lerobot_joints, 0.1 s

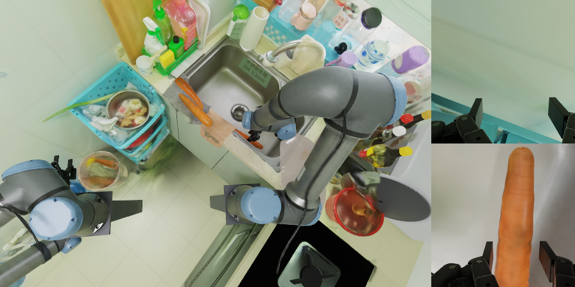R joints -98 -127 -132 -27 105 104, 341 -413 691, -23 30 -92, -86 37 34, 51. L joints 39 -179 -137 -34 36 60, 264 531 624, 99 6 -11, 8 35 93, 71. Camera 34 -57 1748, 25 -15 -96, -6 -99 14
{"right_j1.pos": -98.1, "right_j2.pos": -127.5, "right_j3.pos": -132.2, "right_j4.pos": -26.6, "right_j5.pos": 105.3, "right_j6.pos": 104.1, "right_grip.pos": 58, "left_j1.pos": 39.3, "left_j2.pos": -178.9, "left_j3.pos": -136.9, "left_j4.pos": -33.7, "left_j5.pos": 36.2, "left_j6.pos": 60.1, "left_grip.pos": 81}

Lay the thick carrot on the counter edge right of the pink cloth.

{"right_j1.pos": -97.8, "right_j2.pos": -128.6, "right_j3.pos": -132.5, "right_j4.pos": -25.2, "right_j5.pos": 105.3, "right_j6.pos": 104.1, "right_grip.pos": 58, "left_j1.pos": 39.3, "left_j2.pos": -178.9, "left_j3.pos": -136.9, "left_j4.pos": -33.7, "left_j5.pos": 36.2, "left_j6.pos": 60.1, "left_grip.pos": 80}
